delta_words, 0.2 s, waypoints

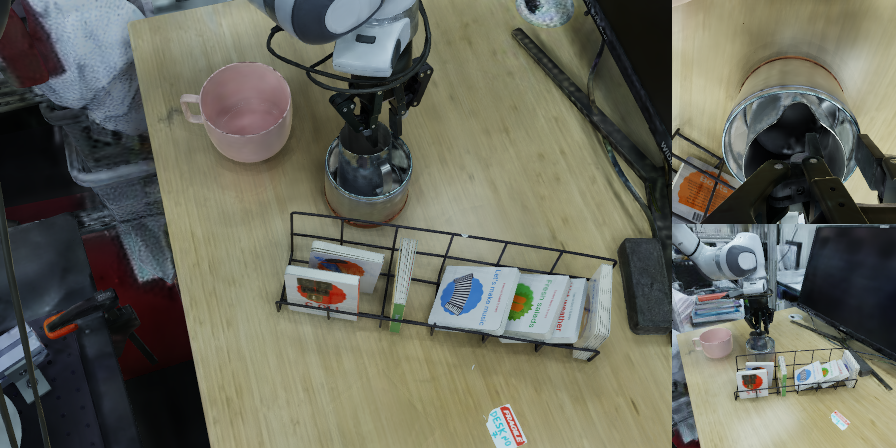R 62 848 572, 8 98 -16, 87 1 49, 32. Camera 957, 0 89 46, 100 0 0

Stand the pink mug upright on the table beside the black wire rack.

R left 1 up 4 near 1 ccw 1 close 1
